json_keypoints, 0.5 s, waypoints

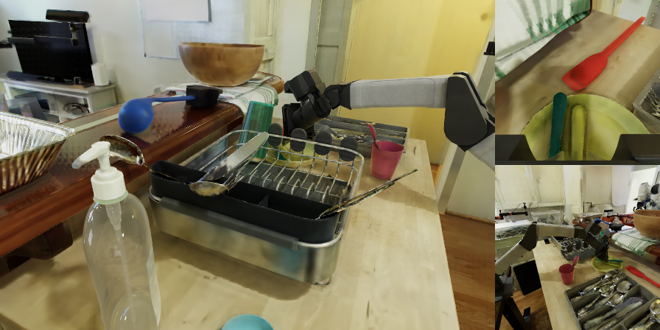R 616 -206 42, 57 -59 -57, -75 -65 -9, 28. Camera 382 619 380, 37 -82 -44, -91 -42 2
{"arm": {"points": [547.4, -135.5, 110.3, 634.0, -190.5, 43.8, 598.1, -221.6, 39.6]}}

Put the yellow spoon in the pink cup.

{"arm": {"points": [546.7, -133.4, 87.3, 630.9, -187.1, 16.6, 595.3, -218.1, 13.7]}}
